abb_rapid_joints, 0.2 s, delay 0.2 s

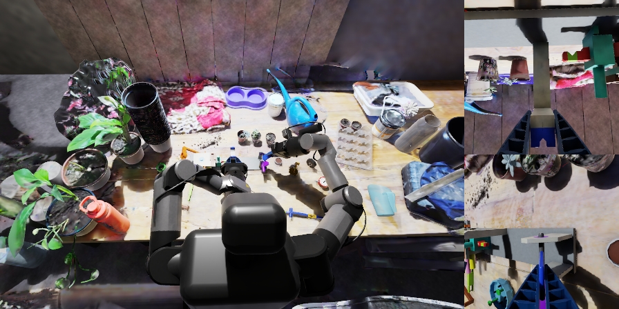R joints -58 -55 33 -67 -95 71 -71, 523 -181 100, 25 57 -78, 0 -81 -59, 5. L joints -107 26 -108 -107 30 82 141, 501 0 117, 86 1 -50, -1 100 0, 24. Camera -89 27 1154, 51 -2 -86, -3 -100 1
T_ROB_R: MoveAbsJ [-58.3,-55.5,32.8,-67.2,-95.2,71.3,-71.3], vmax, fine, tool0;
T_ROB_R: g_MoveTo 4.9;
T_ROB_L: MoveAbsJ [-106.8,26.1,-107.6,-107.2,30.4,82.3,140.6], vmax, fine, tool0;
T_ROB_L: g_MoveTo 24.0;

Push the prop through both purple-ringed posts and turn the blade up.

T_ROB_R: MoveAbsJ [-62.7,-55.7,37.3,-71.9,-88.3,72.9,-63.3], vmax, fine, tool0;
T_ROB_R: g_MoveTo 0.0;
T_ROB_L: MoveAbsJ [-106.9,26.3,-107.6,-107.5,30.2,82.3,140.5], vmax, fine, tool0;
T_ROB_L: g_MoveTo 35.9;
